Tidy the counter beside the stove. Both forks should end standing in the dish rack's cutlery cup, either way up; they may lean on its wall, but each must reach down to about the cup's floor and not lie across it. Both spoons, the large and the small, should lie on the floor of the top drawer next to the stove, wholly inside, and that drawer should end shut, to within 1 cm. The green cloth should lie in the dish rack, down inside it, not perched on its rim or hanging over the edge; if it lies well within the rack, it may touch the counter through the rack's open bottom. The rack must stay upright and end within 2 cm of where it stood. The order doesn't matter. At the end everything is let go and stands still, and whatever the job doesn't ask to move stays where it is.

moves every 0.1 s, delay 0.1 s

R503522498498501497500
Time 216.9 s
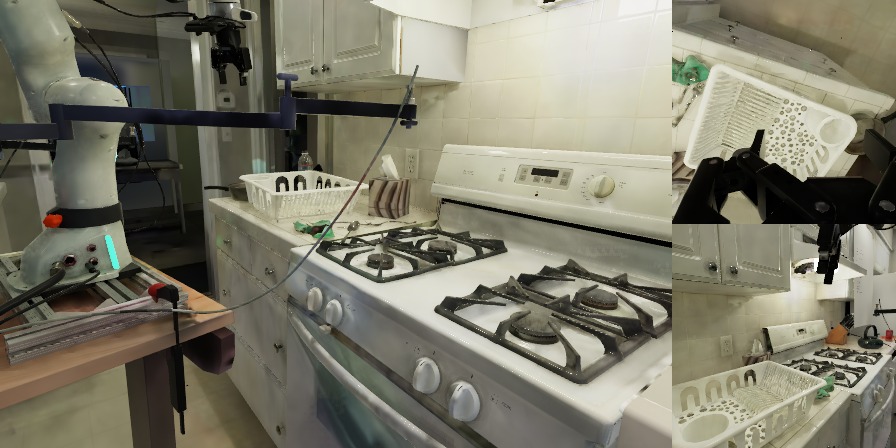C514 R422475566502598518420491560085e365411447

R507544495497502495500
R512568495495503491500
R515583495494504489500
R516588497493505487493
R517589498493506487493
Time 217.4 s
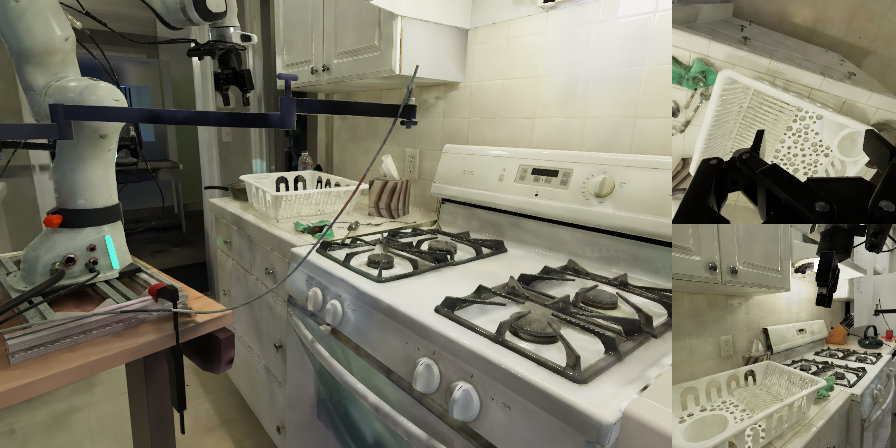C514 R425497565511599512421501562084e366411451

R517587499493506486491
R517587500493506486500
R515586499493506486495
R513587498493506486500
R510587494493506486495
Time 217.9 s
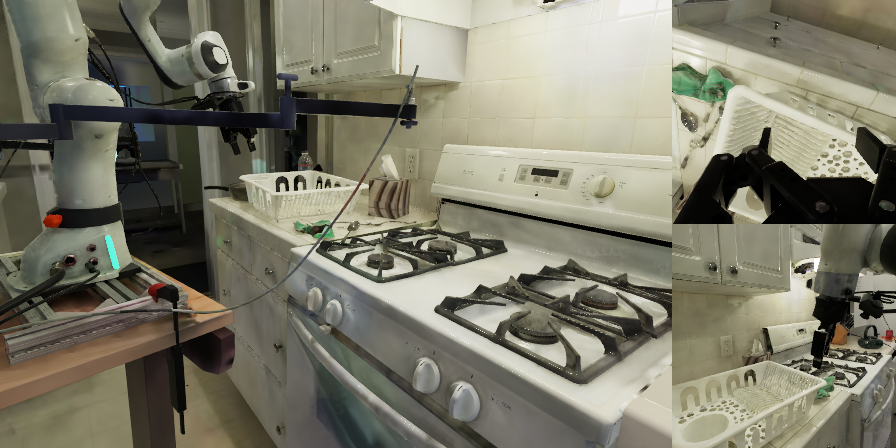C514 R430527563529596502427521565073e373411464

R508587491493506487500
R505587486494506487494
R503586483494506487500
R502585479494506487494
R502583475493506487500
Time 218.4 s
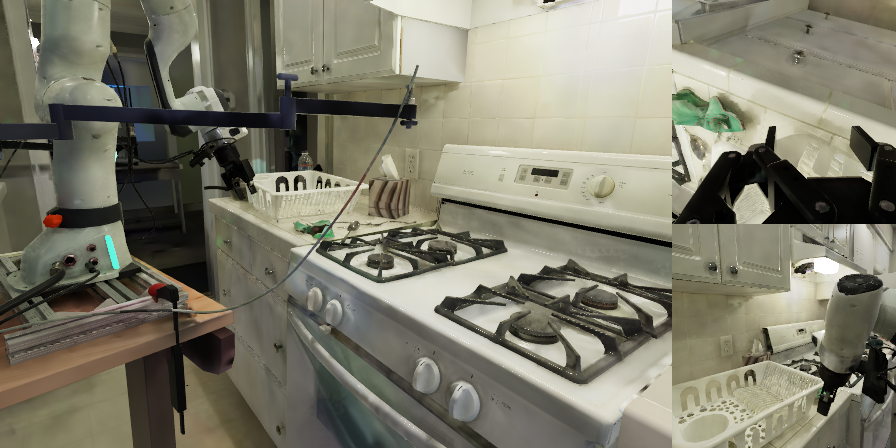C514 R432560556545589490436540566066e388418482

R506582475493506486500
R510582477493506485500
R520583485494506486500
R528584491494505486500
R539577495496504489500
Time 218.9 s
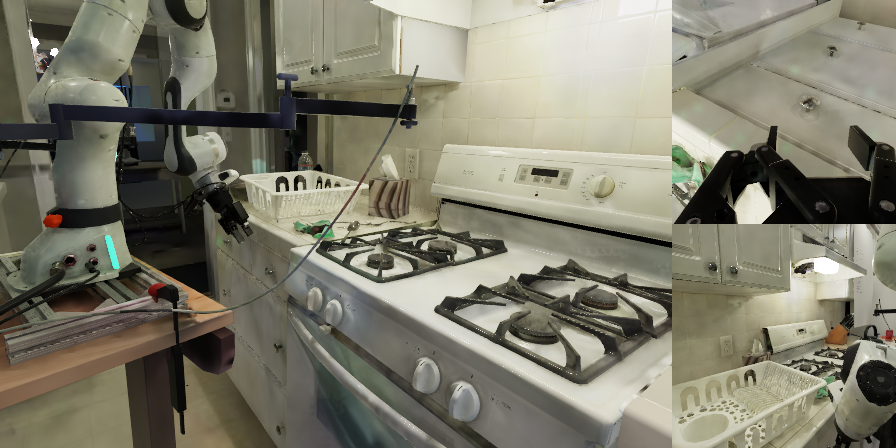C514 R433592543558578478449556565064e401435503

R546570496497503491500
R545555497498502494500
R540542498499501495500
R527525502501500496500
R516513505501500497500
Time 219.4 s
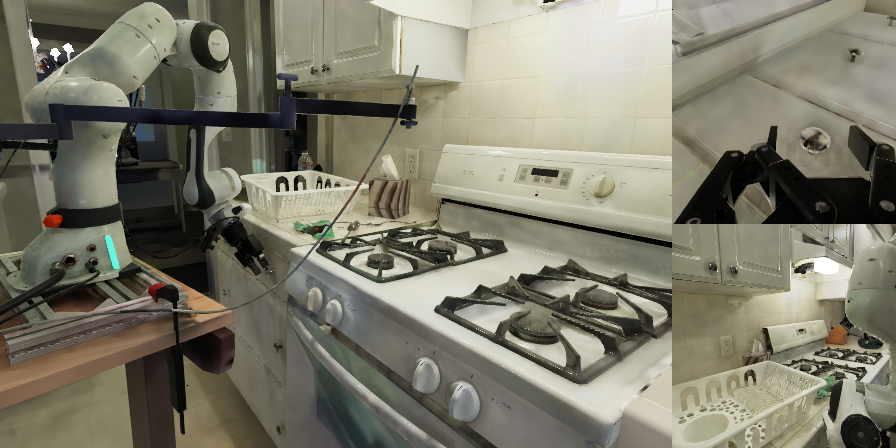C514 R446613539562574473455562564064e408453515

R508505506
R506501506
R505500505
R505500504
R504500503
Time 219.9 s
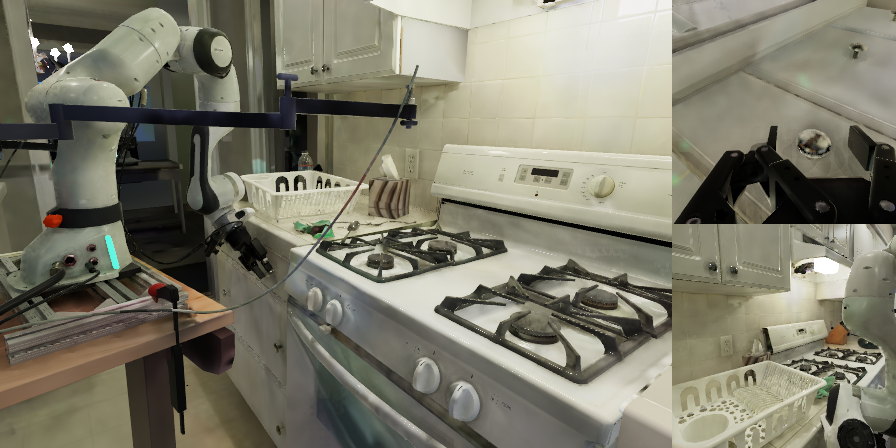C514 R448614540562573473455562565064e409455516

R503501502
R502501500
hold
hold
hold
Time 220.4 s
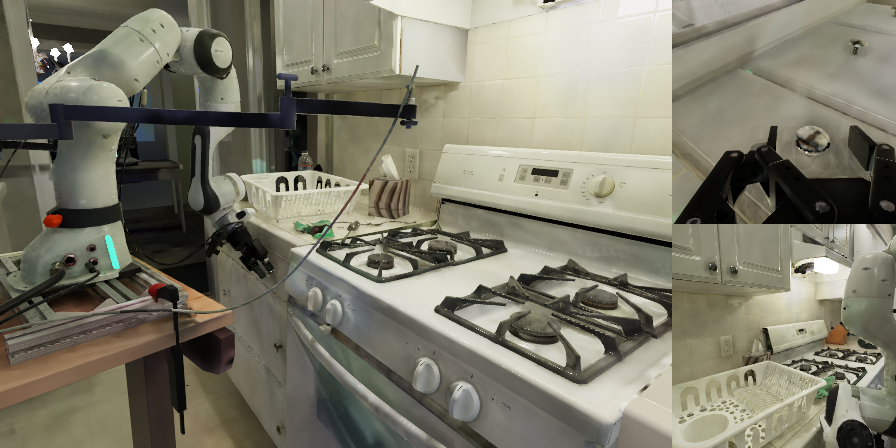C514 R448614540563573474456562565064e409456516

hold
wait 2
R500499500500499500460
R500499500500499500460
R500499500500500500460
R499499500500500500460
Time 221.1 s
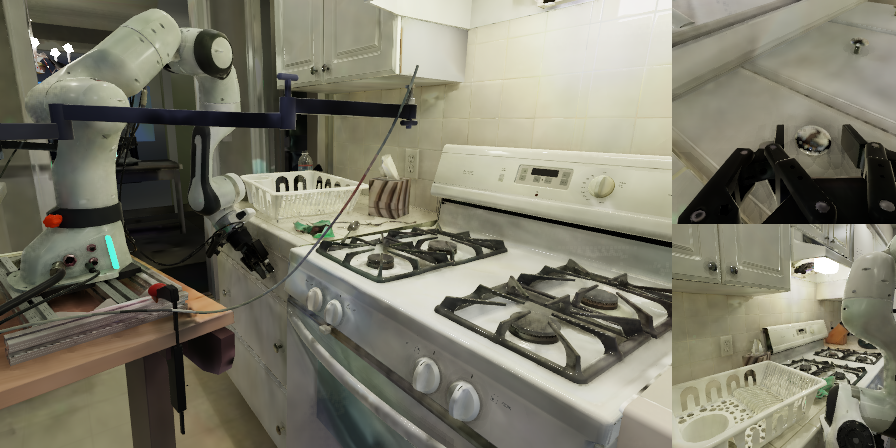C514 R449614540564573474455562565048e409456516

R499499500500500500460
R499499500500500500466
R484499491500501502468
R469499481499502503468
R450499468499503504468
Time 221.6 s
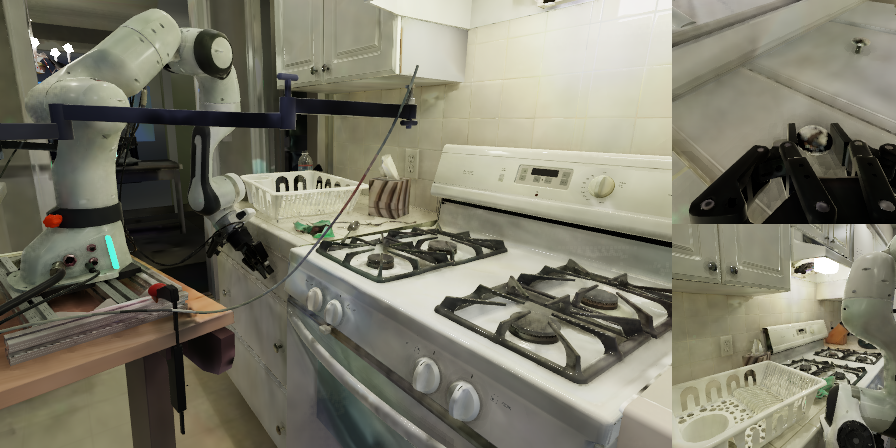C514 R448614540564572474456562564032e408455517

R432499456498504505490
R420499448497505506490
R414499443496506507490
R412499442496507508490
R414499443496507509490
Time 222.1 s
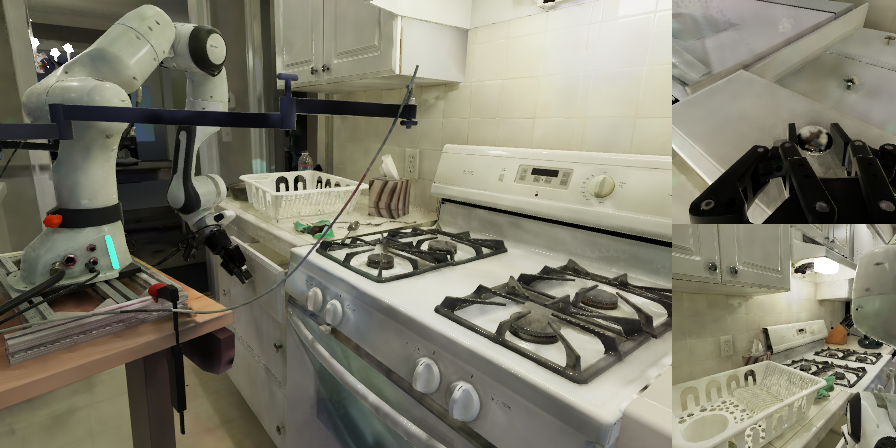C514 R429614526561573470456563565032e404453518

R422499449496506509490
R431499455497506508490
R451499468497505507490
R468499479498504505490
R481499488499503505490
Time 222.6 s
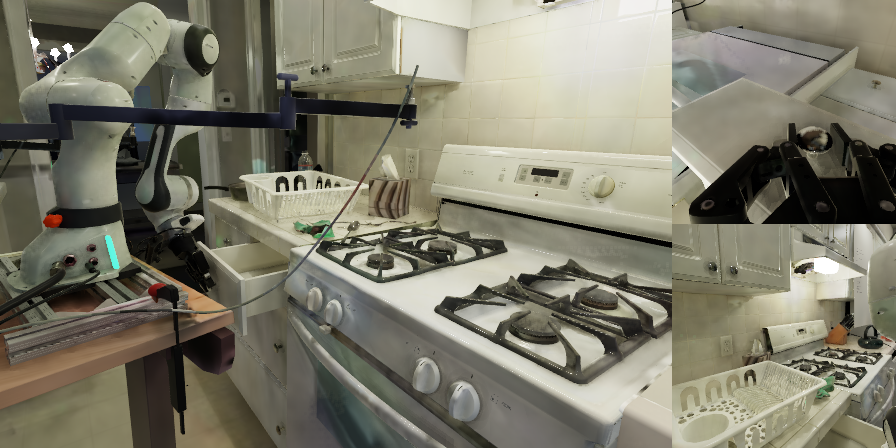C514 R409614513557575466456563564032e399451519

R488499493499502504490
R489499494499502504490
R489499494499502504490
R489499494499502504490
R490499494499502504490
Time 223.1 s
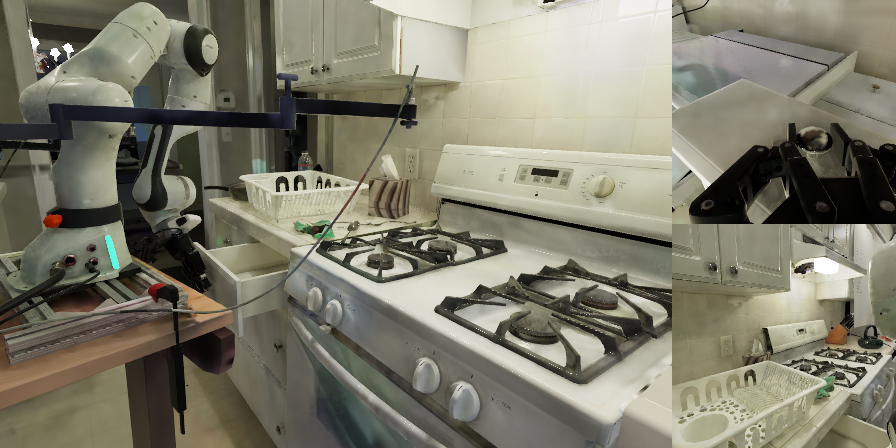C514 R408614512556575465456563565032e399451519

R492499496499501503490
R495499498
hold
R501499502
R502499503
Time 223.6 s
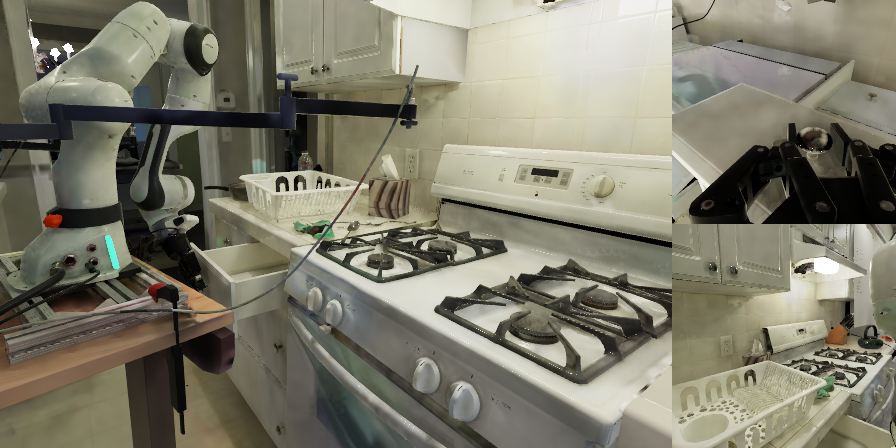C514 R406614510553576463456562565032e399451518

R503499503
R503499503
R503499503
R503499503
R503499503
R503499503
R503499503
R503499503500499500519
R503498503500499500519
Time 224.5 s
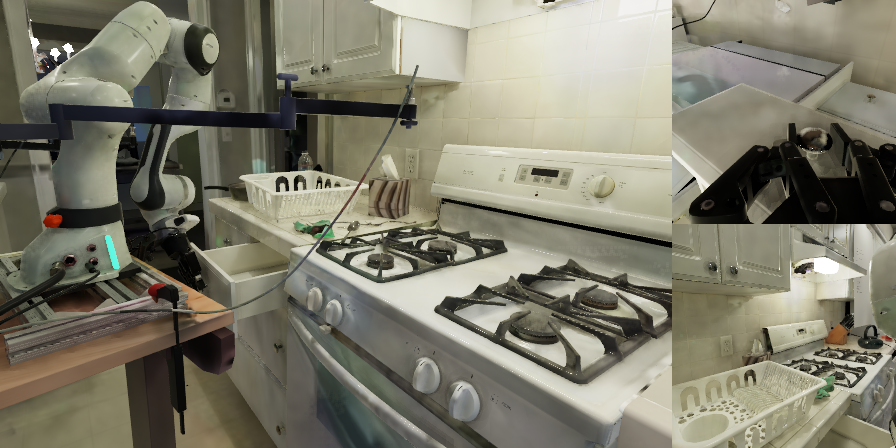C514 R405614510553577463455562565032e399450518

R503498503501500500519
R503499502501501499513
R502501499501502499505
R501502496
R493492501
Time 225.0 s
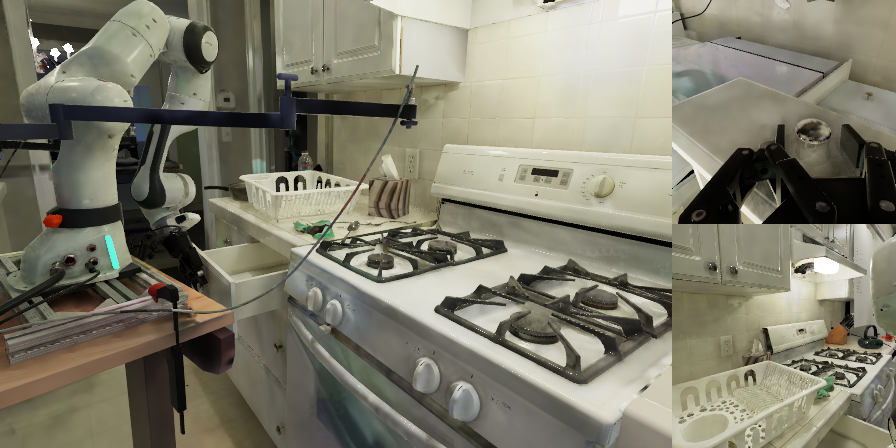C514 R406613512553577464454562564051e398447517

R486481506
R477460511501500501500
R473440513501497503500
R484420509502494505500
R497407503502492506500
R520404498503491507500
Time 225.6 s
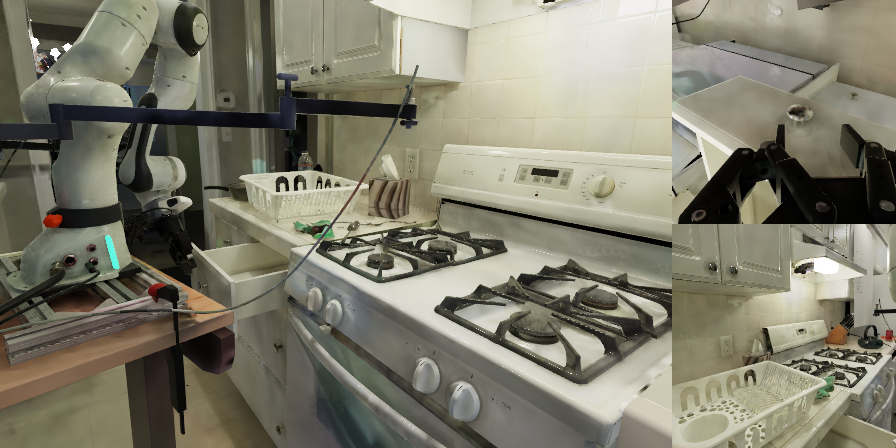C514 R396597519549581467448557563051e392435505

R537405494504491508500
R554413495504491509500
R563420497505491509500
R569431501505490509500
R572441504505490510500
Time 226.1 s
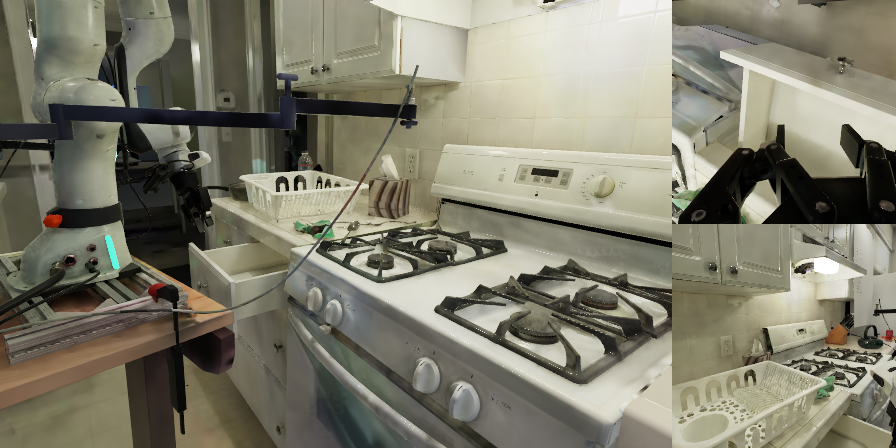C514 R415567521541588475435547559051e380414475

R574451507505489510495
R575460510505489511495
R577467514504490512494
R580473518503490513500
R583479521503490513500
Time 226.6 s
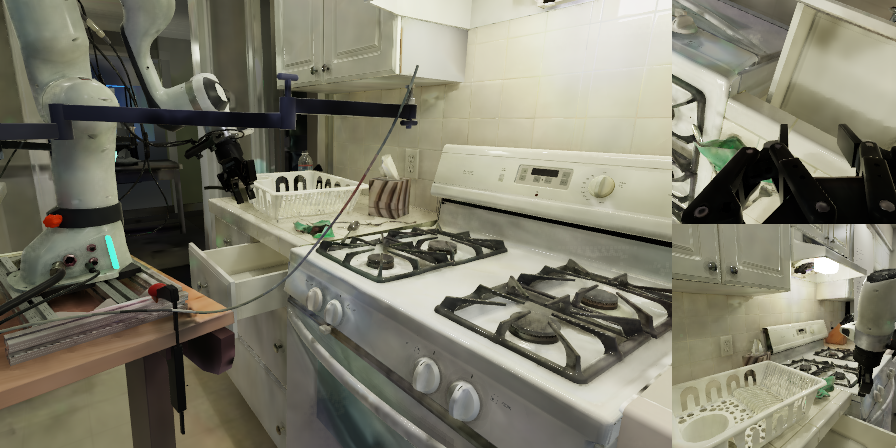C514 R441551524532593485423535553045e376411461

R585486524503490513500
R587496525502490514500
R589502526502490514500
R591509525501490514500
R591514523500490515500
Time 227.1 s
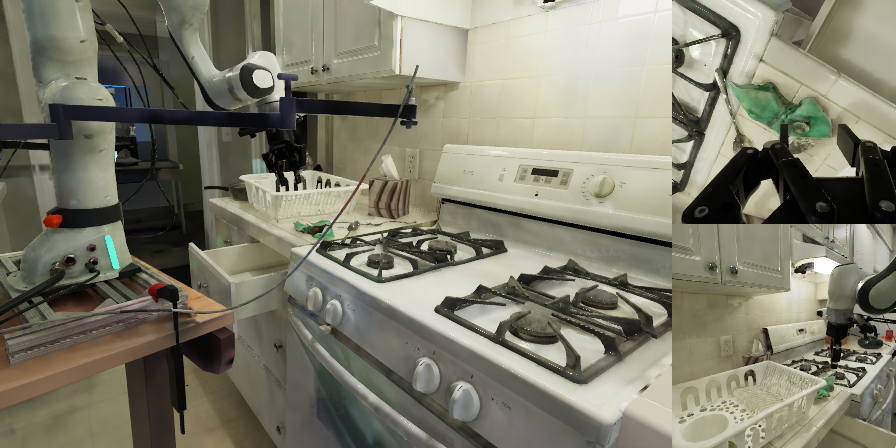C514 R475541531519598497412519543045e390414467

R591522521500490515500
R591528519500490515500
R581542511500491515500
R570554504500492514500
R543569495501493514500
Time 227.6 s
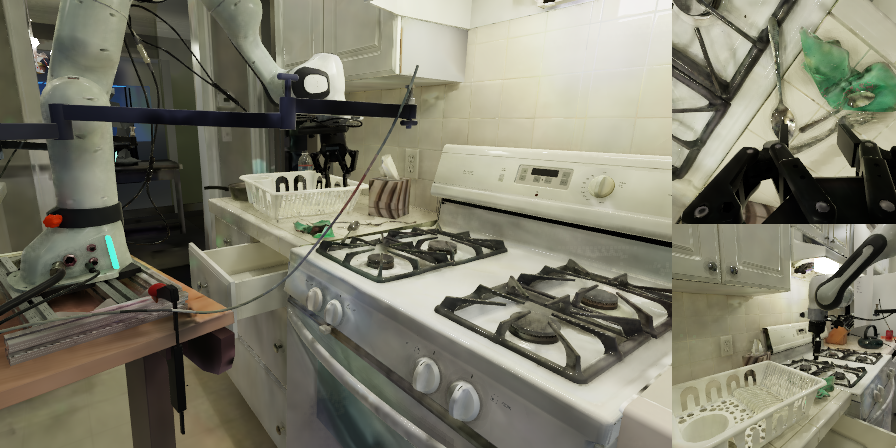C514 R506547533507600500405506532045e411425477

R520578490502493513500
R503575494502494512500
R496567500502496509500
R497549507502498506500
R498536511501499504500
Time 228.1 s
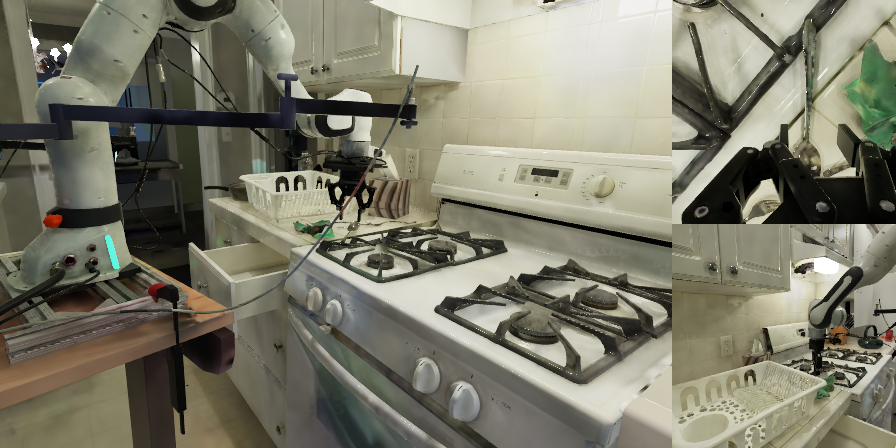C514 R510568527496600501403496526045e425436480

R500524511
R501518510
R501514508
R500513508
R500512507
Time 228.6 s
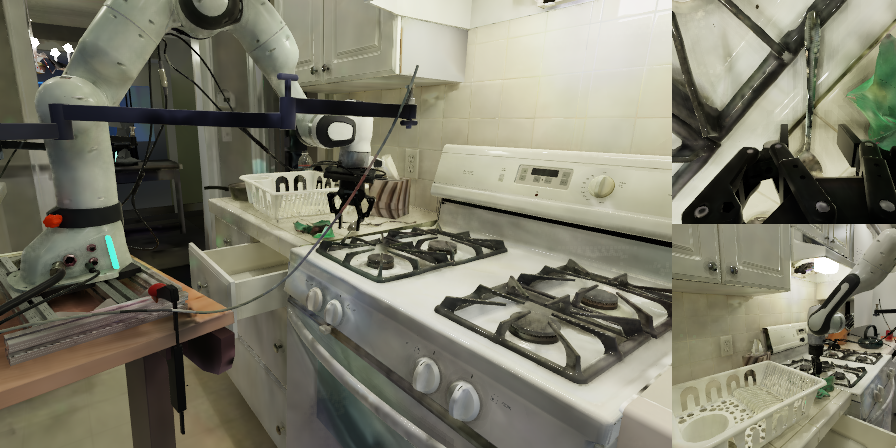C514 R509573528495600501403494525045e428440482

R500512507
R500512507
R500512507
R500511506
R500509504
R501504502
R500500501
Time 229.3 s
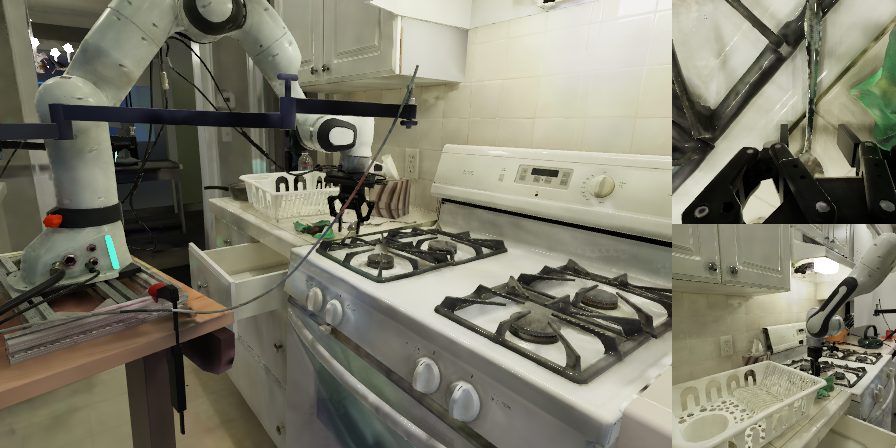C514 R509577530493600501403493525045e429442482

R500498500
R499497499
R498498499
R497498498
R497498498
R497498498
R497498498
R497498499
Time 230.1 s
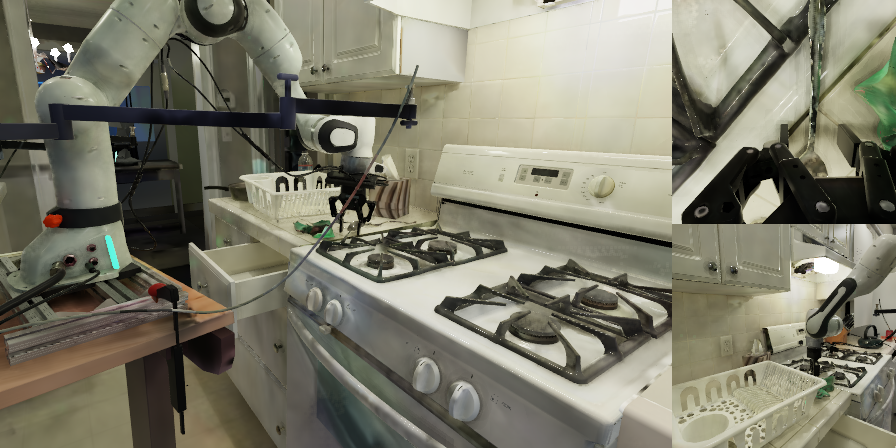C514 R510577530493600502403493525045e430443483

R498498499
R498498499
R499498499
R499498499
R499498499500500500460
R499498499500500500460
R499499499500500500460
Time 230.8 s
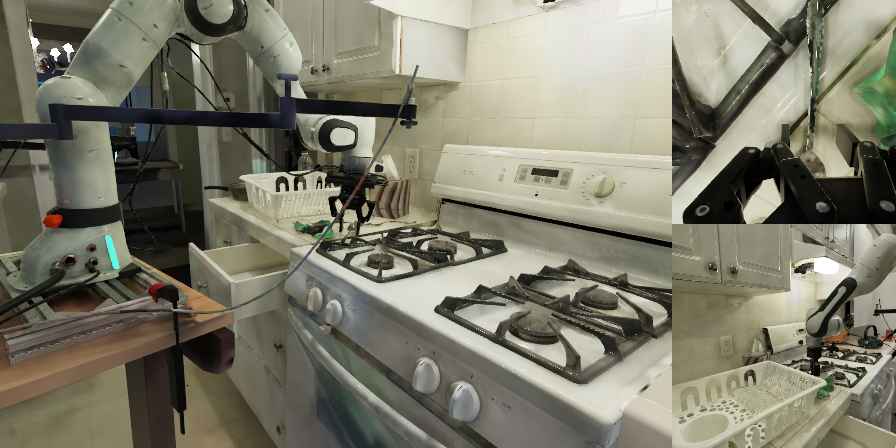C514 R510577530493600501403493525039e430443483

R498500499500500500466
R498501500500500500475
R498501500500500500485
R501498509500500500491
R504495519500500500491
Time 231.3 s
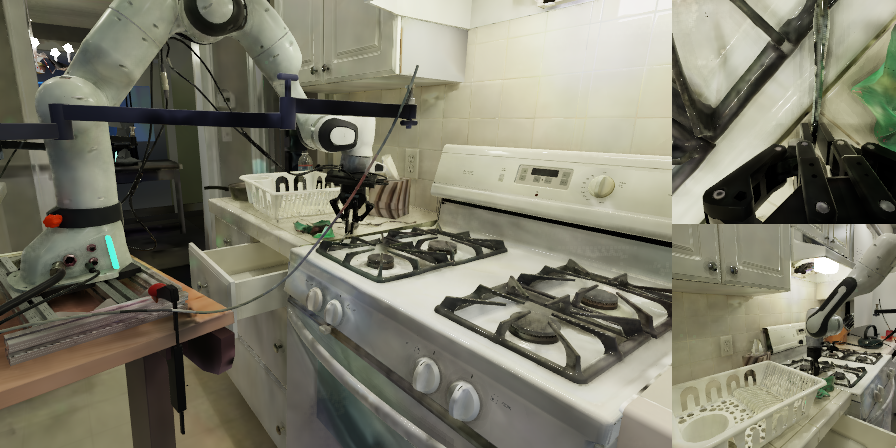C514 R510576530493600501403493525009e429442482

R506476517500500500492
R509457513
R502440508499510499492
R493430505498519498492
R466436503498531498492
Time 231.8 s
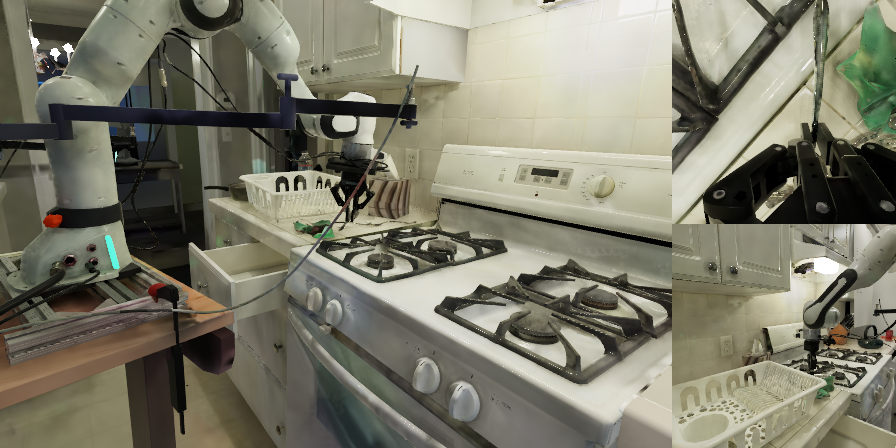C514 R510565534492600502404492527009e426438482

R441447500497540498492
R419467494496547498492
R408482489496551498492
R407496484497553496492
R410506481498554495492
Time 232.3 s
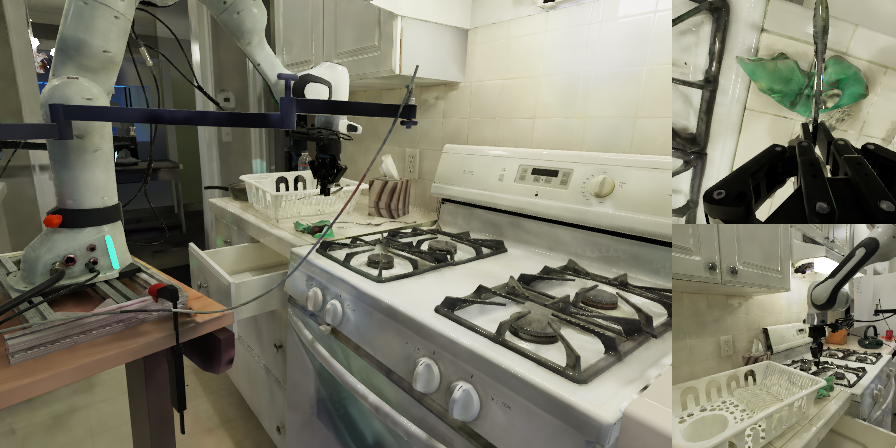C514 R488549535493600501428494570009e408423477

R414515478498555495492
R418521477498555495492
R422529478498554495492
R425535480498554494492
R432545484498551494492
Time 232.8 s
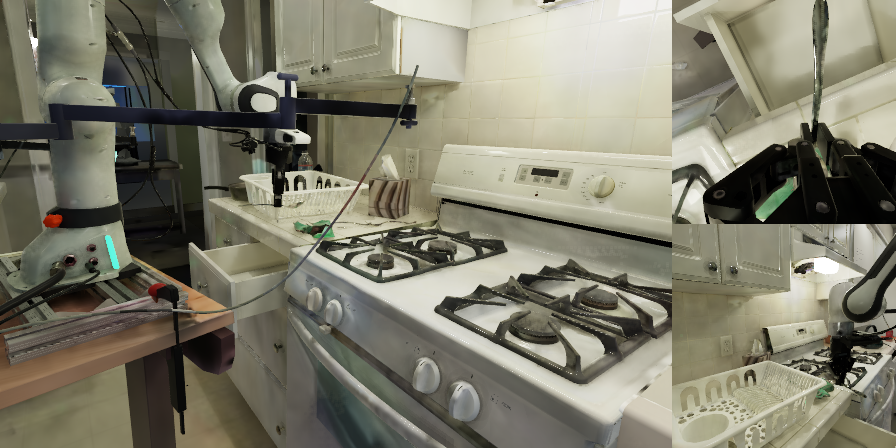C514 R455558528495600500488499599009e393415471

R437553488499549495492
R457558494500538496492
R476563500500529497492
R494547505500517497492
R504532508500510498492
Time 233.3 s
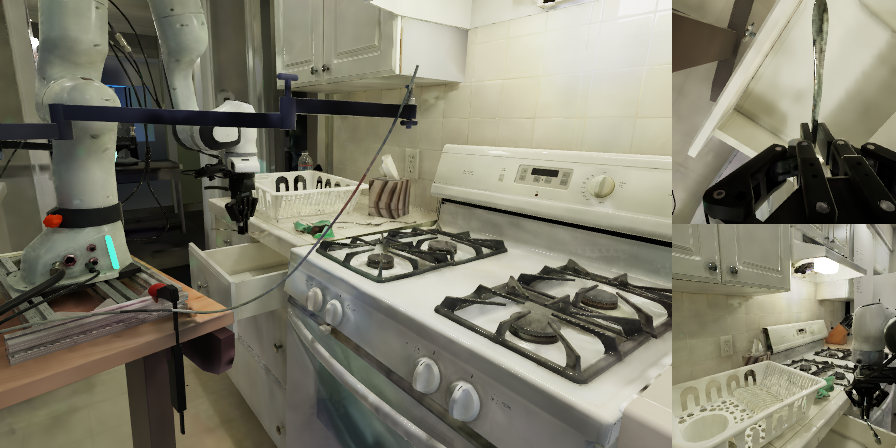C514 R434576521498600500537501593008e393416475

R509517509500505498492
R512507511501504497492
R513503511501503497492
R512503511501502497492
R508503509
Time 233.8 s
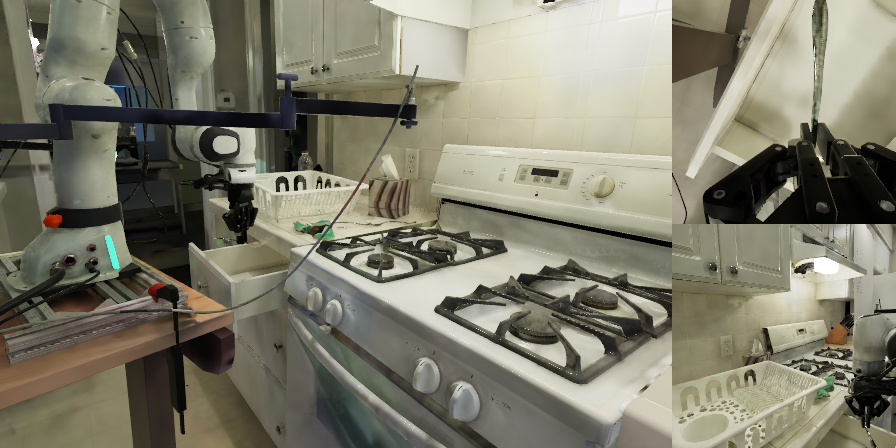C514 R434582522499600499542501591008e397419481

R505504506
R502504503
R501502501
R500501499
hold
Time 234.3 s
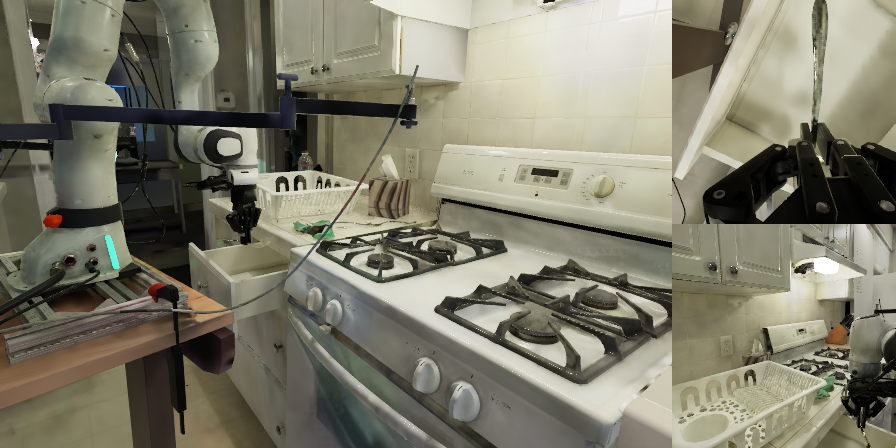C514 R435583524500600500543500590008e399421483

R499498499
R499498499
R499498499
R499498499
R499498499
R499498499
R499498499
R499519499
R499539499
R499561499
R499578498
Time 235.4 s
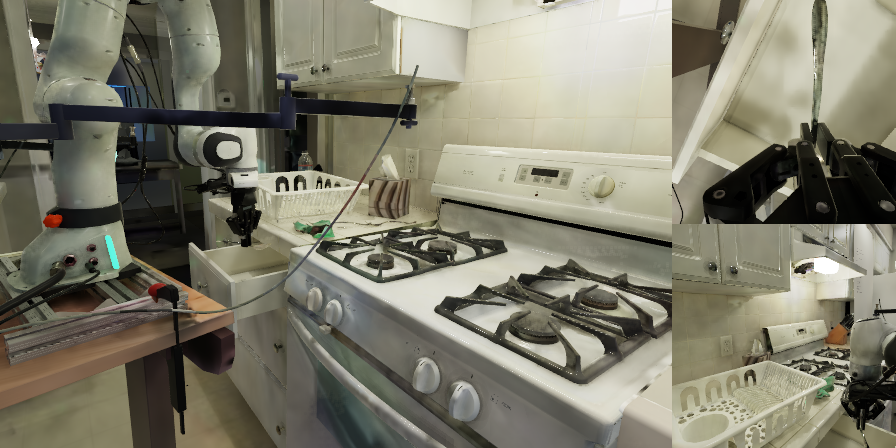C514 R435588523501600501543499590008e403426487

R501585500
R503588502
R505576503
R505563504
R505543504
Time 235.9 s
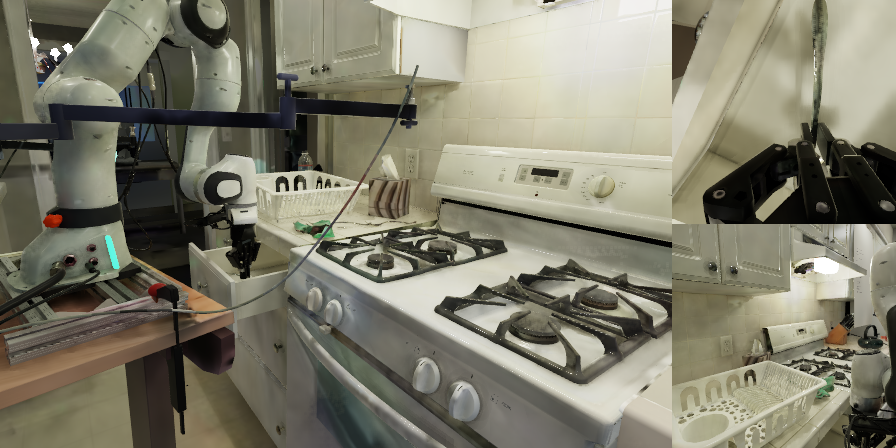C514 R434611522500600500542500591008e415442501

R505528504
R505516503
R504510502
R503507501500501499517
R502506500500501500517
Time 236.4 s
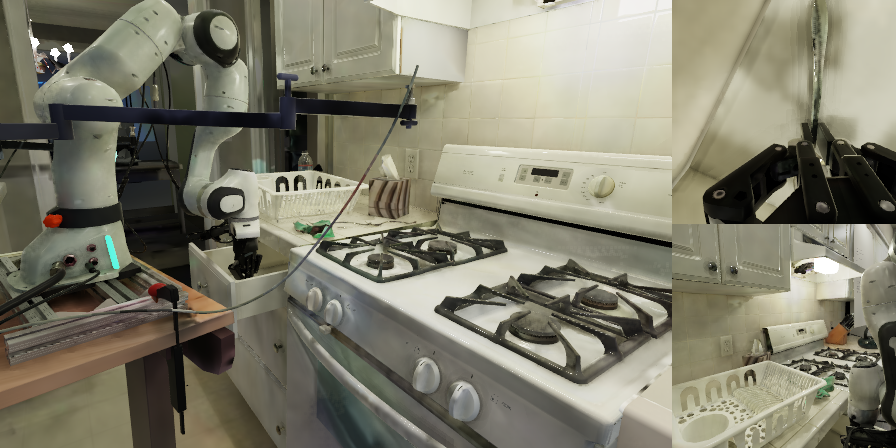C514 R435619523500600500542500591008e419451506

R501506500500501500517
R501506499500501500509
R501506499
R500505500
R500503500
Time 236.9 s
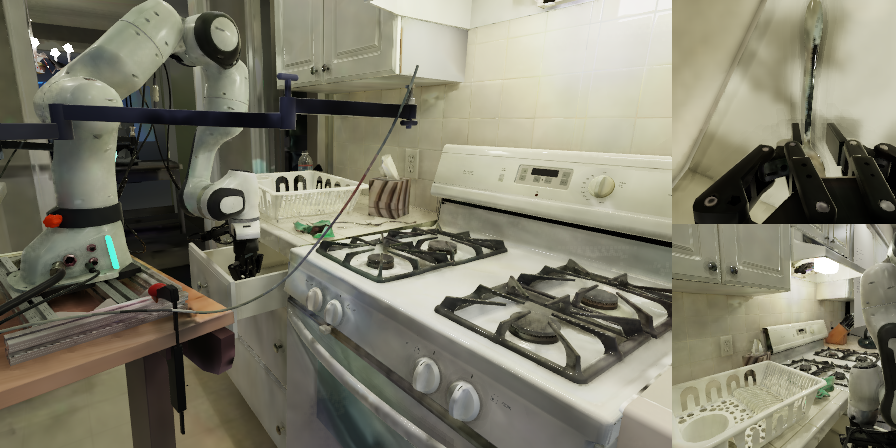C514 R435620523500600500543500590026e419451506

hold
hold
hold
hold
hold
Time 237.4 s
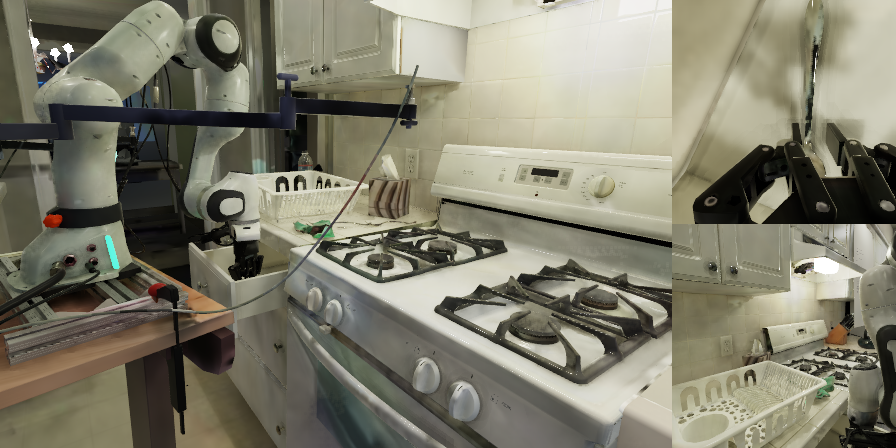C514 R435620523500600500543500590026e419452506

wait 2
R500482500
R500466500
R503440499
R503419495
R509405490
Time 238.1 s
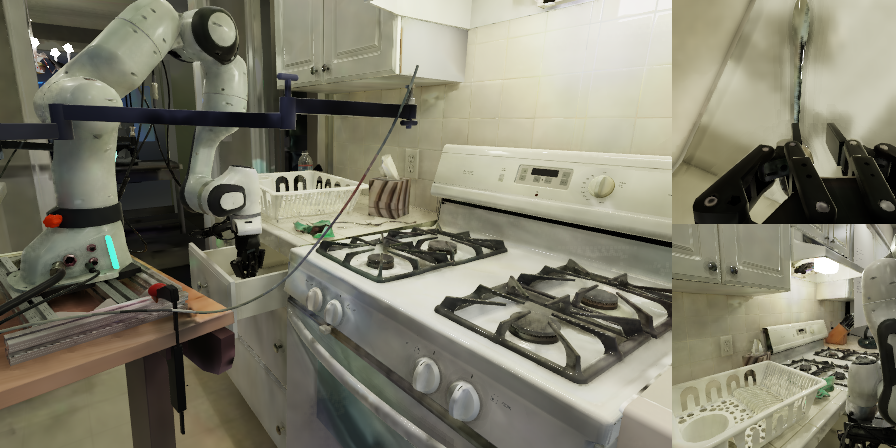C514 R438612526502600502543498590026e416444501

R515399487
R523400484499497502500
R529405483500493501500
R537414486502489501500
R543422489503486501500
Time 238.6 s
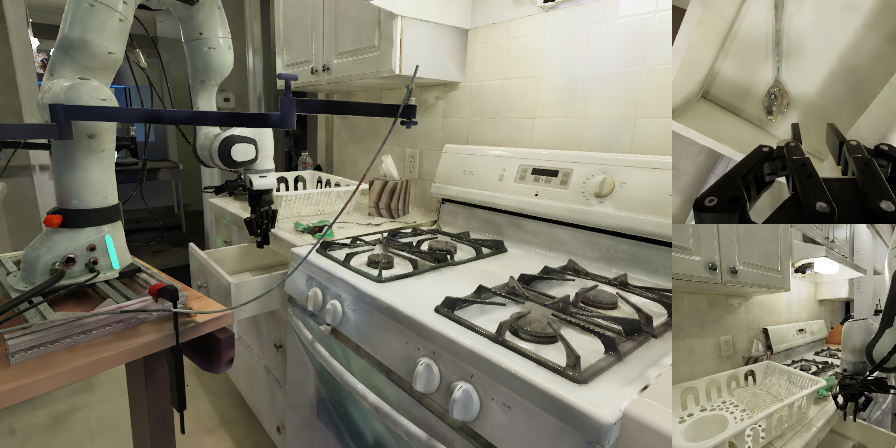C514 R449582525502600503539497592026e405424483

R552435497504483501507
R561446506505481501507
R568462518505480501509
R572475526505480502500
R574490536505480502506
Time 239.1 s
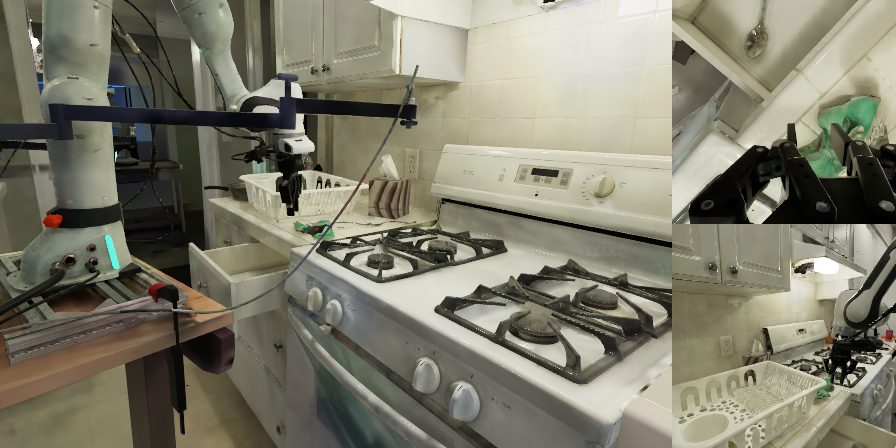C514 R472559526503599511518489598034e400418472

R575504543505480503500
R575517549504480503505
R574526553504481503500
R569535555504482503500
R564540556505483503500
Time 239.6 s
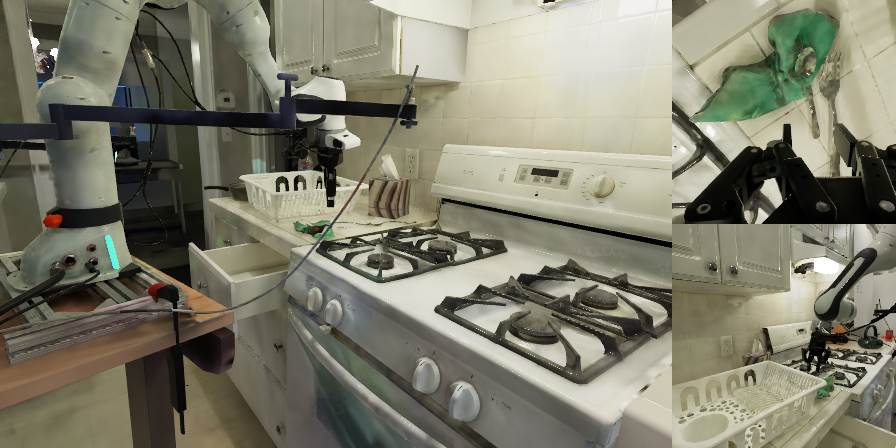C514 R498558541501598518492482598040e415428478

R548545546504487503500
R534546537503491503500
R520539524501495503500
R510529516500497503500
R506518510499498502500
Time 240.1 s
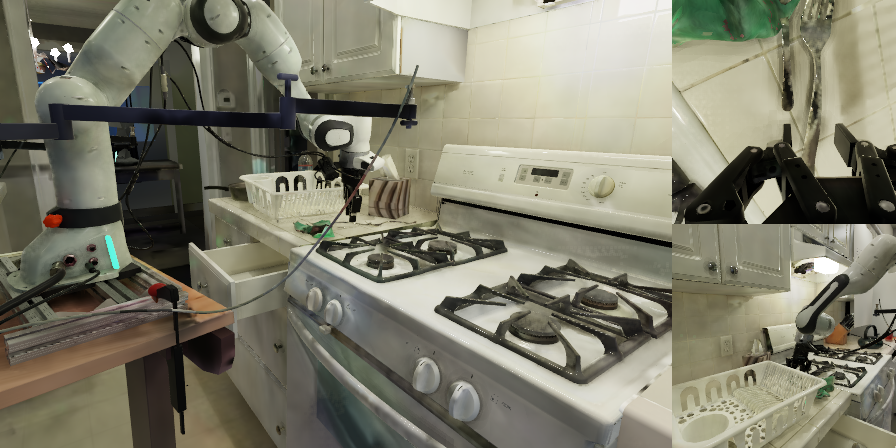C514 R512574555497597523479477595040e431445485

R503510506
R502505504
R501503503
R500502502
R499502501
